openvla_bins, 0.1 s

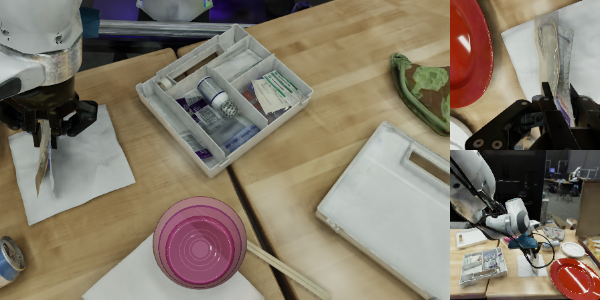R -257 -17 541, -33 51 80, 94 10 32, 20. Camera 554, 2 -45 -89

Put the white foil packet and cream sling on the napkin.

131 127 128 128 128 128 1
